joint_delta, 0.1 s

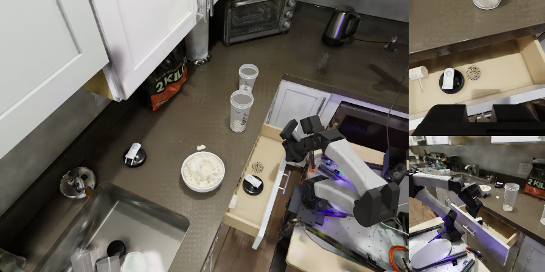R joints -47 44 38 -56 -19 -29, 138 -92 2, 55 -10 -83, -21 -98 -2, 7. Camera 199 600 928, 26 -56 -79, -90 -43 0

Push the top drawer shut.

R397488488455498421493
